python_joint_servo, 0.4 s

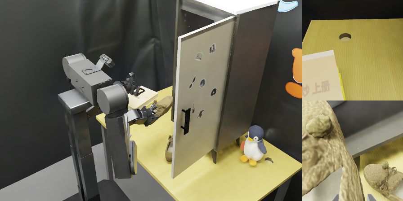R joints 4 17 50 -132 -6 -66 40, 320 -122 307, 91 3 -41, -14 -91 -39, 21. L joints -2 -6 2 112 5 0 -42, 443 233 280, 93 1 -37, 0 -100 -2, 99. Camera -552 -1254 1394, 49 66 -56, 80 -59 0
right.servo_j([0.068, 0.291, 0.865, -2.302, -0.103, -1.151, 0.699])
right.gripper.move(0.021)
left.servo_j([-0.038, -0.100, 0.031, 1.955, 0.084, 0.003, -0.725])
left.gripper.move(0.099)

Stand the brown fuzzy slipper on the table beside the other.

right.servo_j([0.153, 0.291, 0.885, -2.227, -0.201, -1.130, 0.616])
right.gripper.move(0.000)
